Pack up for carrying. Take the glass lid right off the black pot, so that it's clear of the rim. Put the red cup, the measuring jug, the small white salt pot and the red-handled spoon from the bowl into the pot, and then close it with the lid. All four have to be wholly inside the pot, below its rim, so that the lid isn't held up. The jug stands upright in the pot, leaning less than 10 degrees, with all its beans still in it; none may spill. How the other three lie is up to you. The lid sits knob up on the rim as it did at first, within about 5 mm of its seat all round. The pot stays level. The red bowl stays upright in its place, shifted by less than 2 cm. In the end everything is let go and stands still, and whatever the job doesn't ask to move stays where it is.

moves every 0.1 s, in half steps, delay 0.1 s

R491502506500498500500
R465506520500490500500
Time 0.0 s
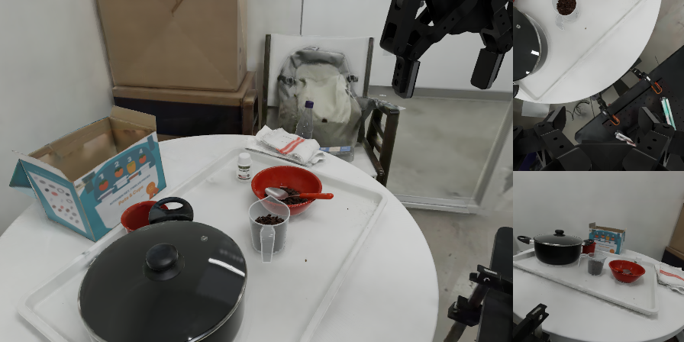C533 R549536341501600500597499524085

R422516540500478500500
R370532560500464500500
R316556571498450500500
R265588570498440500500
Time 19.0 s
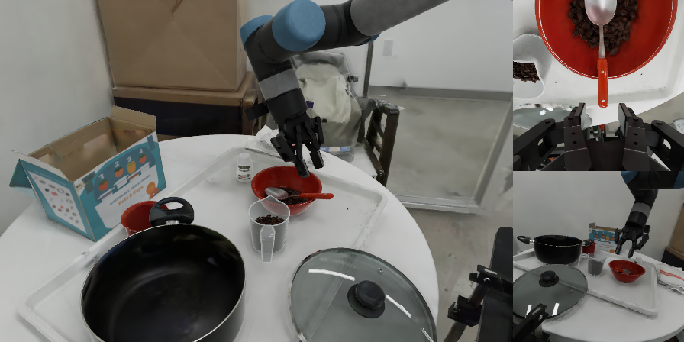C533 R531605410538585463570500572040

R500504498
hold
hold
hold
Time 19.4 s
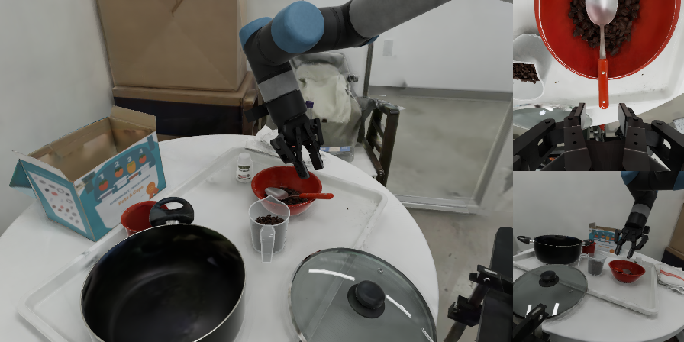C533 R531606409538585463570500572040

hold
R506510497
R511520494500498500500
R515530493500496500500
R519536491500494500500
R521540490
R522542488
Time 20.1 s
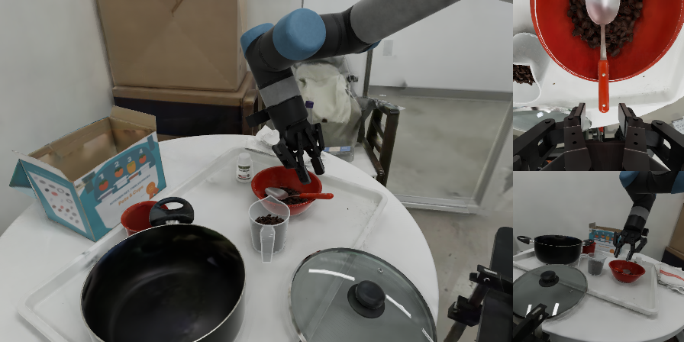C533 R532609408539585464568500573040

R524542486
R520536488
R520534488
R519530491
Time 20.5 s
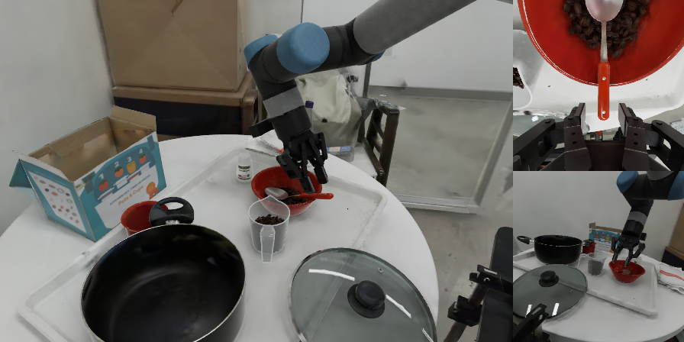C533 R534614406539585464568500574040

R515524493
R513518494
R509512496
R508508499
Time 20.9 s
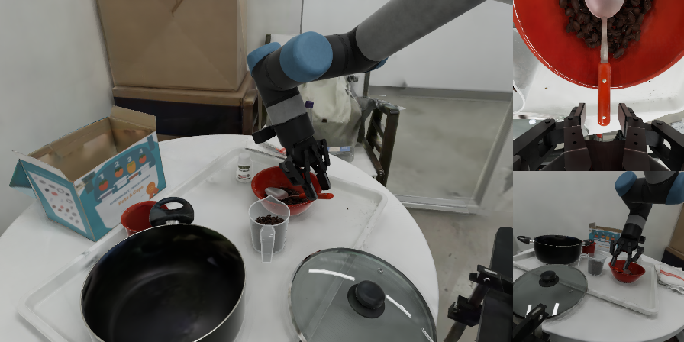C533 R535616405539585464568500574040

R506506501
R506504501
R504502501500500500460
R504500501500500500460
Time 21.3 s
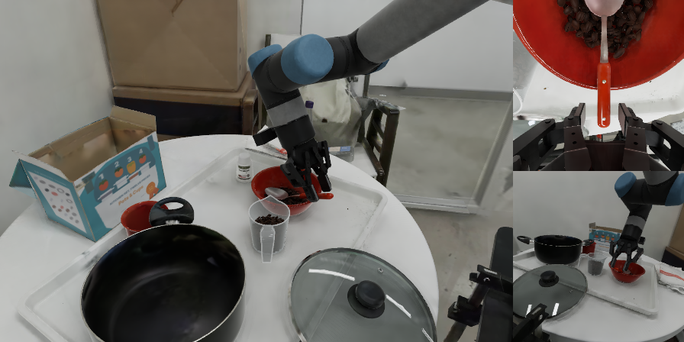C533 R536617405539585464568500574040

R502500502500500500460
hold
R500498500500500500469
R498498500500500500484
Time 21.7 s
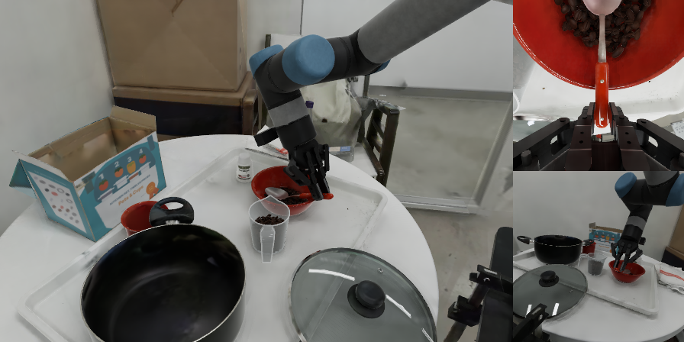C533 R536617405539585464568500574016

R498492500500500500484
R498488500500500500484
R498476500
R498464500
R498454502
